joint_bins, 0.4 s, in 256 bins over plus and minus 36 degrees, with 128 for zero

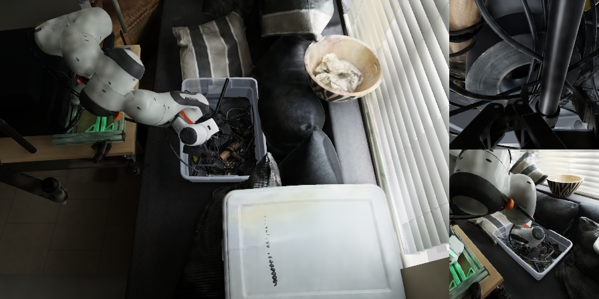R joints -65 69 30 -123 9 173 -128, 431 -116 -219, 20 50 -84, -93 36 0, 50. Camera 472 -891 1128, 2 45 -89, 100 -6 -1

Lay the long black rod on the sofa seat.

129 129 128 129 128 128 128 147
